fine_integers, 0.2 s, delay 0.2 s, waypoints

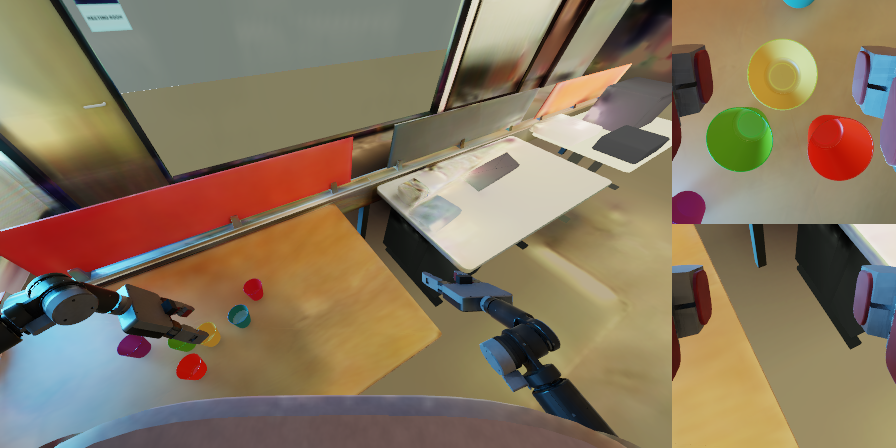R 529 -399 225, 72 2 -69, 2 -100 -1, 105. L 374 492 168, 18 -19 -97, -74 -67 0, 105. Base. Camera 78 2 990, 69 0 -73, 0 -100 0
52937,-39852,22486,-28769,-188,-12326,10502,37392,49178,16772,27566,-12192,3676,10528,0,0,0

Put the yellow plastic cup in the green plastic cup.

52930,-39797,21977,-28747,-163,-12374,10600,37335,49257,16213,27524,-12110,3711,10600,-19,0,-12
